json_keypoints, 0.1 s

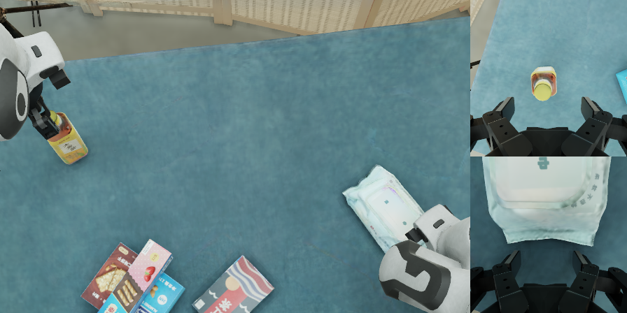R 340 -442 28, -1 0 -100, 48 -88 -1, 65. L 675 272 265, 1 -4 -100, -92 -40 1, 85. Camera 241 -27 1341, 27 -3 -96, -12 -99 0
{"right": {"points": [340.8, -441.9, 147.6, 319.7, -404.2, 27.9, 360.2, -479.2, 27.4]}, "left": {"points": [674.3, 276.4, 385.3, 626.9, 250.8, 265.9, 723.3, 292.4, 264.9]}}

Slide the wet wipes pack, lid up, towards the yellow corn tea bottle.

{"right": {"points": [361.7, -434.2, 145.5, 340.1, -397.4, 25.6, 383.5, -470.4, 25.4]}, "left": {"points": [657.3, 253.2, 389.0, 606.6, 219.1, 273.3, 706.7, 249.0, 267.9]}}
